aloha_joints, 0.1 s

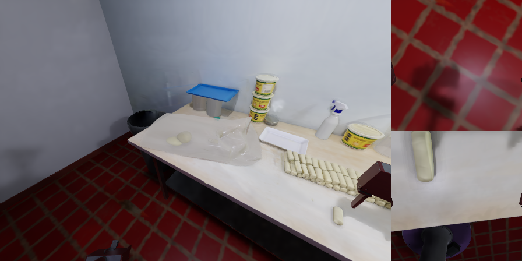R joints 53 7 -16 -112 98 101 71, 388 -542 112, 0 0 -100, -66 -75 0, 92. L joints 76 89 -79 -82 10 45 -17, 460 419 -392, 49 2 -87, 2 -100 -1, 92. Base. Head 0 34. Camera 222 0 551, 82 -1 -57, -3 -100 -1
[1.318, 1.545, -1.378, -1.436, 0.166, 0.786, -0.295, 1.00, 0.925, 0.129, -0.288, -1.960, 1.719, 1.761, 1.244, 1.00, 0.000, 0.000, 0.000, 0.001, 0.601]

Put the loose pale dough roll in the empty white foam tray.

[1.318, 1.545, -1.378, -1.436, 0.166, 0.786, -0.295, 0.99, 0.926, 0.129, -0.287, -1.960, 1.719, 1.761, 1.244, 1.00, 0.009, 0.004, 0.019, 0.000, 0.602]
